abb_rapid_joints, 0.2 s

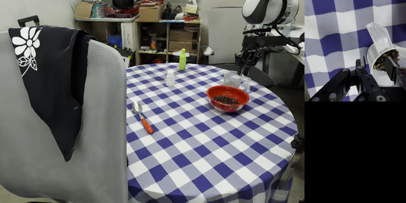R joints -62 52 9 -98 -4 147 -12, 392 -506 91, 4 10 -99, 65 75 10, 36. Camera 386 416 462, 38 -76 -53, -90 -44 -1
MoveAbsJ [-62.3,51.7,9.0,-97.9,-3.8,146.9,-12.2], vmax, fine, tool0;
g_MoveTo 36.4;

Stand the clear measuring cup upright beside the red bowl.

MoveAbsJ [-61.9,55.3,8.8,-94.6,-4.0,148.8,-12.3], vmax, fine, tool0;
g_MoveTo 36.5;
